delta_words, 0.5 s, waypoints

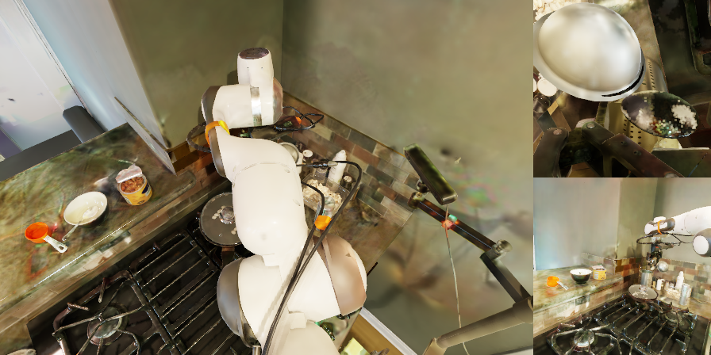R -16 613 641, 5 99 12, -89 10 -44, 88. Camera 868, -1 76 65, 100 1 0

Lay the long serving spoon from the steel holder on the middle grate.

R left 1 down 4 away 3 tipaway 0
